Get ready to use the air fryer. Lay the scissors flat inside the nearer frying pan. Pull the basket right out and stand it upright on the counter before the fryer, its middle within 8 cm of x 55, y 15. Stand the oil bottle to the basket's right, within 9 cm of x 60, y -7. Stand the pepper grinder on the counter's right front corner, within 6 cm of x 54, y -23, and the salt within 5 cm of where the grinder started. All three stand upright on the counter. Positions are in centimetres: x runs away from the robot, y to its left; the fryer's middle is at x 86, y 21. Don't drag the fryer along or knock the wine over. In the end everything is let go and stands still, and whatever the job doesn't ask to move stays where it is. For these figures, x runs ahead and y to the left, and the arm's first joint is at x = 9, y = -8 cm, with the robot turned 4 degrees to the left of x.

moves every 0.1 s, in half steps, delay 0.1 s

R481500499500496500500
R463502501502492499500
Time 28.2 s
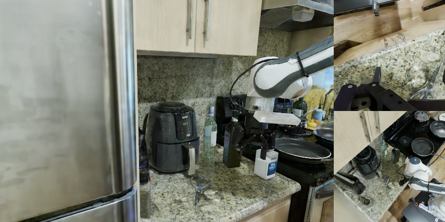C513 R574582410491599489402490484087e646482323

R435500498502484499500
R411498501502478499500
R409496504502478499500
R403492504502476501500
R401488502502472501500
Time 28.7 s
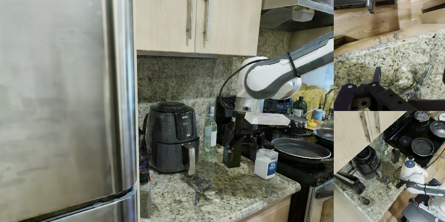C513 R564582409493599490404491474087e643480328

R398484499502470501500
R395482498504466499500
R395482498504462499500
R398482499506462498500
R399486503506460498500
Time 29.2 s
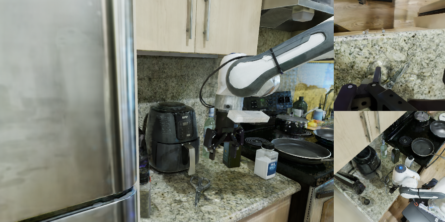C513 R546580406494599490410491456087e637478336

R397488503506460498500
R402492506505460496500
R398496507505460496500
R396500508505458496500
R398500509504460499500
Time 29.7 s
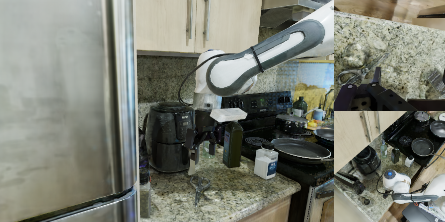C513 R529578405497600493423493436087e628478345

R397504510504460499500
R395504512504460499500
R397506512503462497500
R395508512503462497500
R393510513503462497500
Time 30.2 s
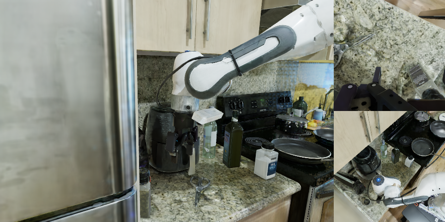C513 R512579405498600496440496420087e617480356

R398510514503464497500
R398512514503464497500
R406512513503468495500
R416508512503472495500
R428508511501478496500
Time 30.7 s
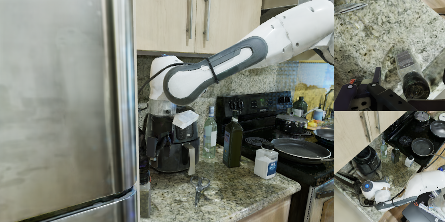C513 R492583406499600499459499409087e605487367

R439504512501480496500
R449502511501484496500
R457500511501486496500
R467498508501488496500
R473498508501490496500
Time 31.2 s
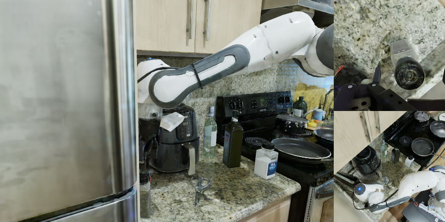C513 R484585406499600499466499406087e598492371

R477498507503490495500
R477498507503492497500
R479500506501492498500
R481500508501492498500
R488498508501494496500
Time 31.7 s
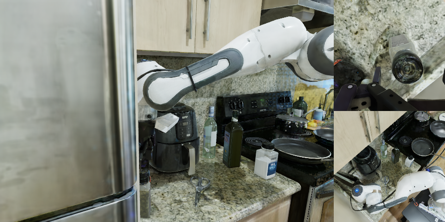C513 R480586407499600499469499405087e594494373

R492494507501494496500
R495492506501494496500
R497492505503496497500
R497492505503496497500
R499492504
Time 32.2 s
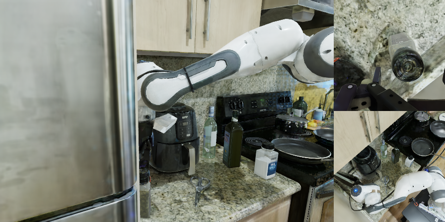C513 R479587407500600499470499405087e593496374

R499492504
R499496502
hold
hold
hold
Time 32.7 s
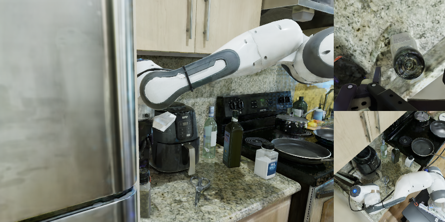C513 R479586408501600500471501404087e593496374

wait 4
R500508500
R500518500
R500534500
R500546500
R498554501
